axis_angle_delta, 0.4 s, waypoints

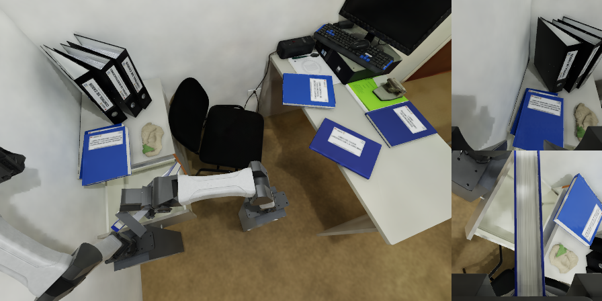R 140 95 221, 33 42 -85, 74 44 50, 27. L 267 424 405, 87 17 -47, 20 -98 1, 46. Camera -92 -87 906, 41 -12 -91, -29 -96 0

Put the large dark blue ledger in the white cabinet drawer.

right position: 2.8 5.6 -5.7; rotation: 0.77 -0.10 -0.63 6.0; gripper: 0.0
left position: 0.0 0.0 0.0; rotation: -0.66 0.75 0.05 0.1; gripper: 4.6
